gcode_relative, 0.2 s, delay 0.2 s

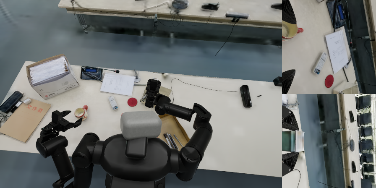R 607 -77 243, 91 -13 -39, -15 -99 -2, 46. L 270 447 238, 76 -30 -58, -39 -92 -4, 92. Camera -86 -15 1304, 47 3 -88, 10 -99 2

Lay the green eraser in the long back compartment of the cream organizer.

T1 G91 G1 X2.6 Y1.6 Z0.6 A1.0 B0.4 C-0.9 S26.3
